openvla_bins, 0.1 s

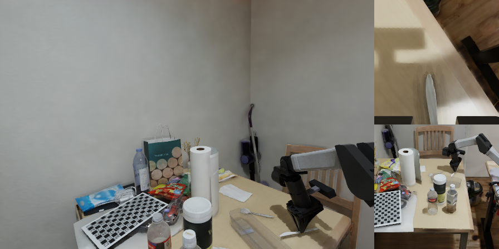R 415 383 667, 42 90 10, 5 9 -99, 8. Camera 518, -4 -99 -14

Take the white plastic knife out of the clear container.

128 128 128 128 128 129 0
